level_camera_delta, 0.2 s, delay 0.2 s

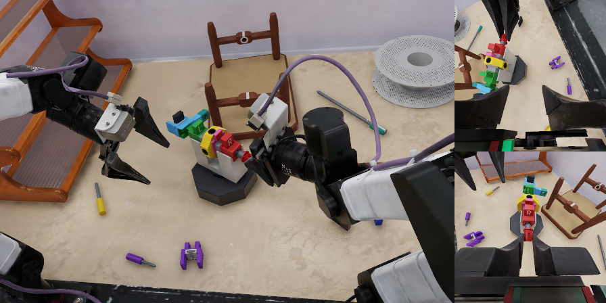R -45 576 514, -76 22 61, 60 -11 79, 18. L -223 549 510, 80 55 -24, -42 23 -88, 77. Camera 701, -12 73 68, 99 16 0

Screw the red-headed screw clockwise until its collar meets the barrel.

R501500501482500515482 L500500500500500500501
